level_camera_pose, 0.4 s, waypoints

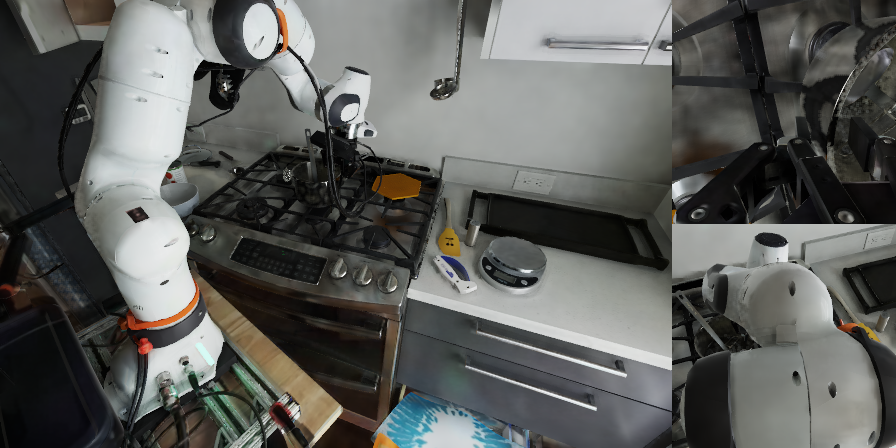R -9 519 959, -18 98 9, -82 -19 53, 35. Camera 656, -1 59 81, 100 2 0
R498630490482598509418481553035

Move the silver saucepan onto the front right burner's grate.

R498631489484598509417481552035
